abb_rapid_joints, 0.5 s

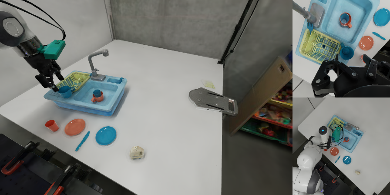R joints 35 21 -9 -136 -11 157 -87, 465 207 180, 7 -11 -99, -82 -57 0, 84. Camera 203 -357 563, 65 27 -71, 40 -92 1
MoveAbsJ [34.7,20.7,-8.9,-136.1,-10.8,156.7,-87.5], vmax, fine, tool0;
g_MoveTo 83.7;

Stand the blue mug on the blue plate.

MoveAbsJ [35.2,22.9,-9.0,-134.2,-9.1,156.8,-88.3], vmax, fine, tool0;
g_MoveTo 83.2;
